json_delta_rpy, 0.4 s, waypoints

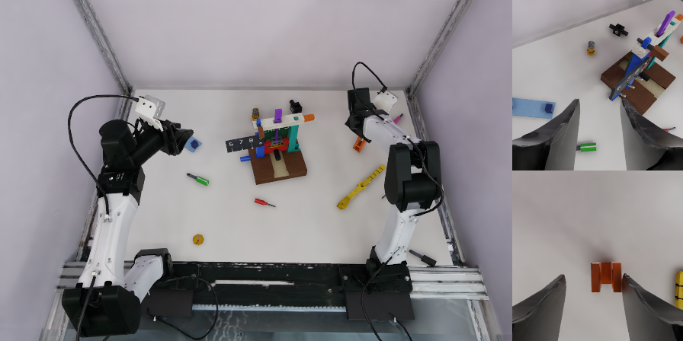R 480 -326 106, 55 -51 -66, -71 -70 -5, 52. L 319 232 319, 82 -55 -14, -54 -84 11, 35. Camera -185 27 990, 49 1 -87, 1 -100 -1

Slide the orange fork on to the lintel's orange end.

{"right": {"position": {"x": -9.7, "y": -6.0, "z": -37.9}, "rotation": {"roll": 0.5, "pitch": 4.5, "yaw": 0.7}}, "left": {"position": {"x": 0.0, "y": -0.1, "z": -0.2}, "rotation": {"roll": 0.1, "pitch": 0.1, "yaw": 0.0}}}
